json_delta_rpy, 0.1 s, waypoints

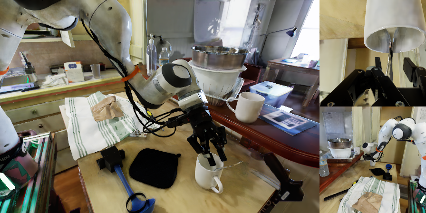R 607 -353 126, 0 -76 -65, 100 0 -1, 41. Camera 291 -580 483, 40 79 -47, 90 -44 3

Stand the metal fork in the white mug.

{"arm": {"position": {"x": -0.3, "y": 27.3, "z": 24.8}, "rotation": {"roll": 0.4, "pitch": -0.4, "yaw": -0.2}}}
